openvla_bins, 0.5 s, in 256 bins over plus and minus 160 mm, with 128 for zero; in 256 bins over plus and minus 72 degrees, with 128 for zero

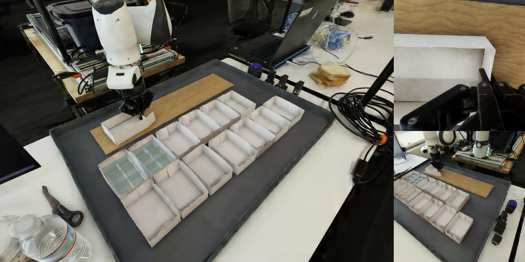R -198 -49 676, -1 69 72, 69 -52 50, 2. Camera 469, 1 -70 -72

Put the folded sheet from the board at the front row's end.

128 128 128 128 128 128 0
